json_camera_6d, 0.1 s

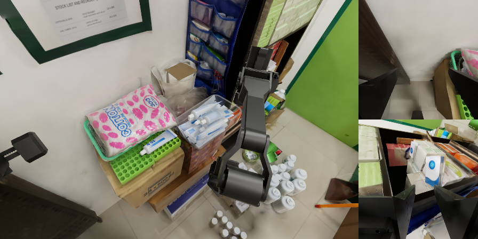R 266 -163 661, 32 -34 88, -17 90 41, 32. L -429 96 431, -45 -5 89, 78 -50 37, 86. Camera 663, 0 -61 -79
{"right": {"position": [0.266, -0.163, 0.661], "rotation": [0.931, 0.280, -0.234, -0.168, 0.898, 0.407], "gripper": 0.032}, "left": {"position": [-0.429, 0.096, 0.431], "rotation": [-0.427, -0.863, -0.270, 0.783, -0.502, 0.368], "gripper": 0.086}}

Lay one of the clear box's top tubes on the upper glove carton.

{"right": {"position": [0.251, -0.154, 0.643], "rotation": [0.921, 0.297, -0.252, -0.182, 0.900, 0.396], "gripper": 0.032}, "left": {"position": [-0.429, 0.096, 0.431], "rotation": [-0.426, -0.863, -0.272, 0.783, -0.502, 0.367], "gripper": 0.086}}
